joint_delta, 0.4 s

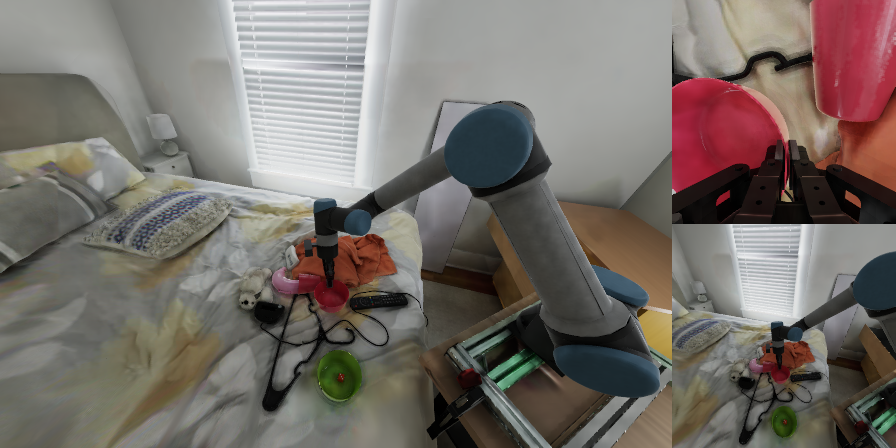R joints -153 -47 93 -122 -80 -49, 453 435 56, -29 5 -95, 92 -24 -30, 3. Camera -61 661 696, 75 -35 -57, -41 -91 3

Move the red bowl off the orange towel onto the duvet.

R500517501482500500497
